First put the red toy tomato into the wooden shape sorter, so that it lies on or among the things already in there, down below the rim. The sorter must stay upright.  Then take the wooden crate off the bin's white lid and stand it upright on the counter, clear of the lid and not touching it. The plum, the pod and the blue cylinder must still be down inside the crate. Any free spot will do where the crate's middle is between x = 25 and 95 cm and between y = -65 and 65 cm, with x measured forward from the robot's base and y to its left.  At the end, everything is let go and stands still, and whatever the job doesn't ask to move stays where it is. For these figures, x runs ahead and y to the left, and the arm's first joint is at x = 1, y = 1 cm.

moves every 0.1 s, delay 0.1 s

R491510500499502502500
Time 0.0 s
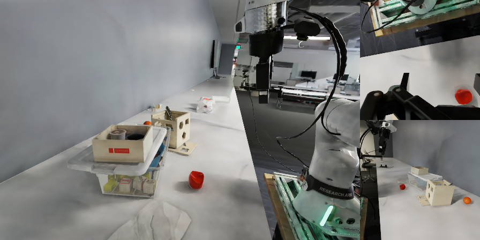C518 R561520373528595515458526413088e660458359

R483519501499503503500
R467537501498506506500
R455551501497509508500
R447562501496511509500
R443567501495513509500
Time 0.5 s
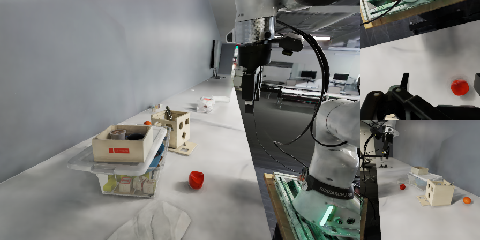C518 R551530373521597513453522415088e656456360

R442570501495513509500
R442571501495513510500
R446571500495513509500
R450569500495513509500
R458562499495511508500
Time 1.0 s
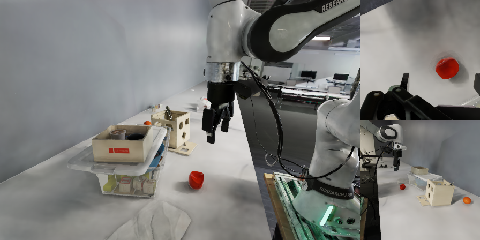C518 R531556375509599506439510421088e639451363

R465556499495510507500
R474544499496508506500
R481535499497507505500
R488520498498505503500
R492510498499504502500
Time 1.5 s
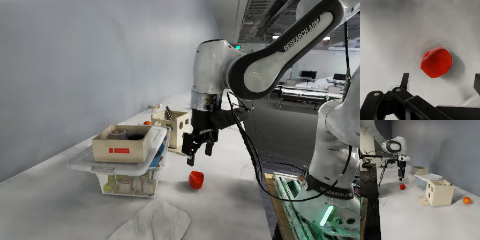C518 R520575375502600501432502427088e623449368

R495502499499503502500
R496499500500503502500
R496499500
R497499500
R498499500
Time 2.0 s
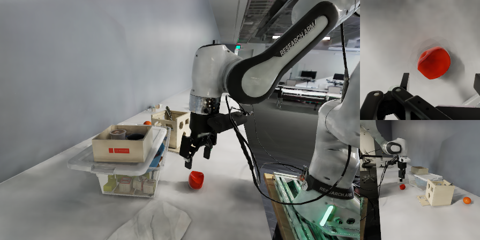C518 R519577374501600500430501428088e620449369

hold
hold
hold
hold
hold
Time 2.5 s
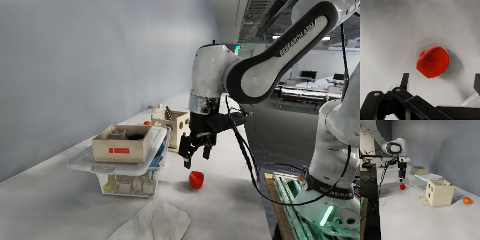C518 R519577374500600500429500429088e620449368

R501501500500513500500
R502502501500527500500
R503504501500537500500
R503505501500542500500
R503505501500544500500
R503505501500544500500
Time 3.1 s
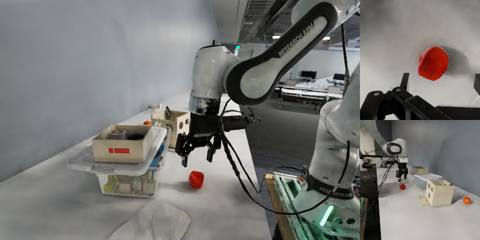C518 R519578374500600500408500461088e620449368

R503513501500537500500
R504520501500529500500
R503528501500518499500
R502535500499510499500
R500533500499504499500
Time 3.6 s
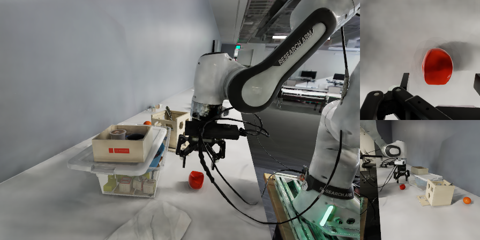C518 R520582375499600500400499501088e618449368

R499530501
R498522501
R498515501
R498509501501499499460
R498506501501499499460
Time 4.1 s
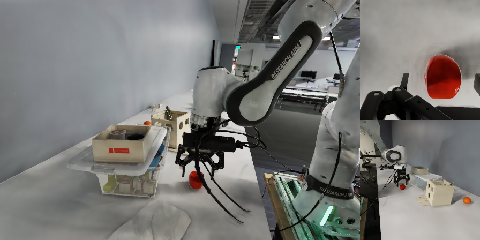C518 R520590375499600499400499504086e612450371

R498504501501499499460
R498504501501498499460
R498504501501498499460
R498503501501499499460
R498502500500499499460
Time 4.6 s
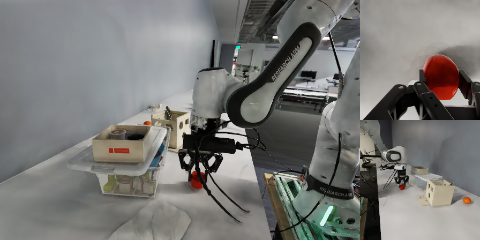C518 R520591375500600500400500503044e611450371

R498501500500500500462
R497491504500499500462
R496481509500498500462
R494461519500495500490
R495444527500492499490
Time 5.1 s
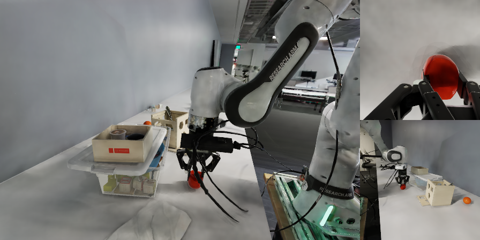C518 R519591375499600500400499503038e610450372

R494426535500490499490
R495416537499489499490
R494415540498488499490
R493418543497488499490
R489428549497488499490
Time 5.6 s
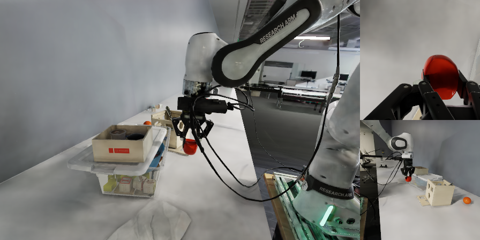C518 R513565392499600503400499493038e619449369

R486438555497487498490
R483452562497487498490
R479463567497487497490
R476477570497487497490
R472486573496486496490
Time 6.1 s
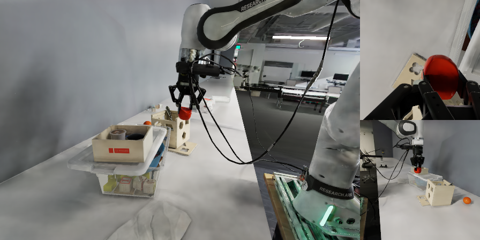C518 R506545417497600503402498482038e617449374

R471495572496486496490
R470499572496486497490
R472500563497487497490
R475499556497488497490
R479496542497490497490
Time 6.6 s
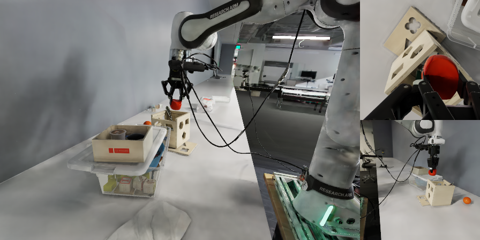C518 R497545446498600502404499471038e602453389

R483494531497491498490
R488492518497492498490
R492491509498493498490
R496490501498494498490
R499490496498495499490
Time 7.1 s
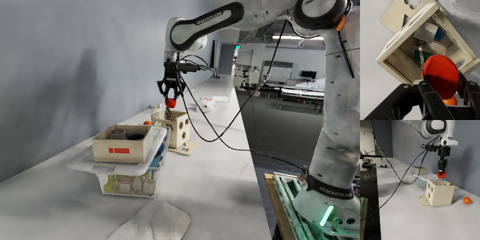C518 R491546459499600501406499466038e594459398

R501490493498495499490
R503490493498495499490
R503491492498495498490
R503491492498495498490
R502492493499496499490
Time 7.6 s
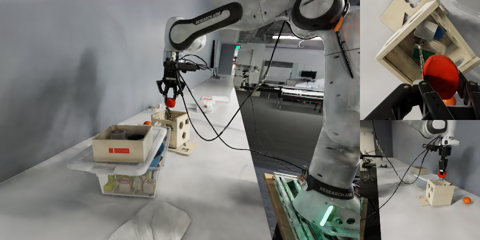C518 R491545459500600501407500464038e593459398

R500494494
R500496495
R501498496
R502499497
R502499498
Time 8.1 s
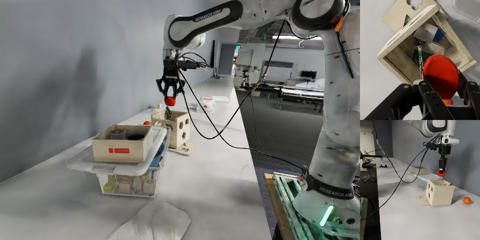C518 R490544458501600501408501461038e593459398

R502500499
R502500498
R502501498
R501501498
R501501499
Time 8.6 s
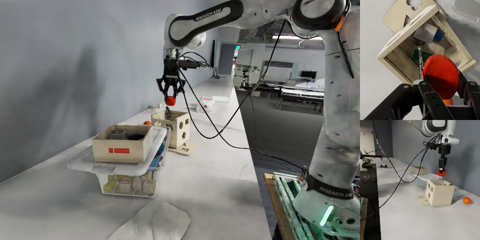C518 R491543458500600500408500462038e593459398

hold
hold
hold
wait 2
R501513500
R502525500
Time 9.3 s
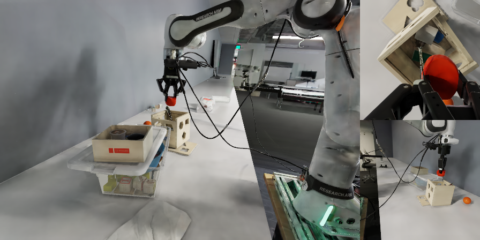C518 R491543457500600500408500462038e594459398

R502538500500499501490
R500545501
R498547502
R495546503
R493541504
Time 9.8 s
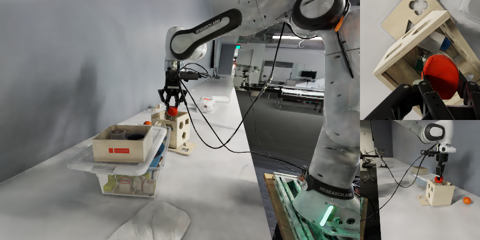C518 R494556456501600499408501461038e593459398

R493536504
R492530505
R492525505
R492519505
R492515505
